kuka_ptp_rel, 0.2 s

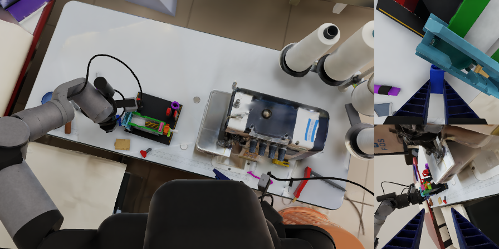R joints 46 -35 22 -125 65 -18 70, 175 -95 137, 72 57 -41, -36 -20 -91, 49. L joints -71 57 -98 -81 85 47 121, 373 265 29, 1 -5 -100, -97 -23 0, 23. Camera 145 -1 1159, 18 0 -98, 0 -100 0

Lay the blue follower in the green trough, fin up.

R: PTP_REL {A1 -0.55, A2 -1.32, A3 0.12, A4 -0.85, A5 0.78, A6 0.26, A7 0.49}
R: GRIP(40.5)
L: PTP_REL {A1 -0.28, A2 0.91, A3 -0.15, A4 -1.61, A5 -0.50, A6 0.10, A7 -0.91}
L: GRIP(0.0)
